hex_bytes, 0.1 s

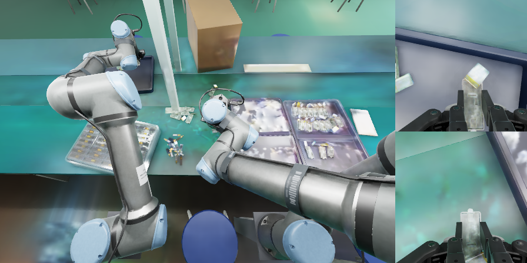R 82 692 391, 12 92 37, 95 0 -31, 22. L -393 692 859, -15 88 45, 95 0 31, 22. Camera 766, -1 89 45, 100 1 0

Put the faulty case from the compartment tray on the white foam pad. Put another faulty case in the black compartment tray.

8D386C8487CB7FE87FFEB800800800800800800FF8
